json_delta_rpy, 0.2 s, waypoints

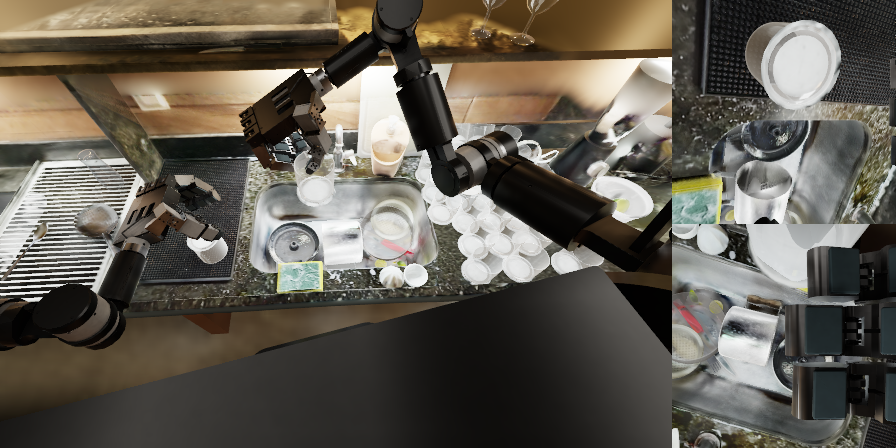R 475 -59 309, -12 -42 -90, -52 -75 42, 0, tips -114 -76 121, -85 -80 107, -55 -88 105, -34 -107 99. L 481 181 183, -13 -48 -87, 86 38 -34, 101, tips -110 48 141, -151 163 135, -125 183 133, -97 200 126. Base. Head -14 57. Camera 40 -17 767, 53 -13 -84, -24 -97 0

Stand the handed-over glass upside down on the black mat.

{"right": {"rotation": {"roll": 0.1, "pitch": 0.0, "yaw": 0.0}, "thumb": {"thumb_x": -0.1, "thumb_y": 0.4, "thumb_z": 0.4}, "index": {"index_x": -0.4, "index_y": -0.4, "index_z": -0.3}, "middle": {"middle_x": 0.1, "middle_y": 0.1, "middle_z": -0.1}, "ring": {"ring_x": 0.2, "ring_y": 0.4, "ring_z": -0.3}}, "left": {"position": {"x": -4.1, "y": -22.3, "z": 21.4}, "rotation": {"roll": -7.7, "pitch": 1.3, "yaw": -1.8}, "grip": 1.00, "thumb": {"thumb_x": 0.0, "thumb_y": -4.5, "thumb_z": 1.9}, "index": {"index_x": -10.0, "index_y": 10.9, "index_z": -5.2}, "middle": {"middle_x": -10.6, "middle_y": 12.6, "middle_z": -4.8}, "ring": {"ring_x": -10.0, "ring_y": 12.7, "ring_z": -4.7}}, "head": {"pan": 0.1, "tilt": -0.1}}
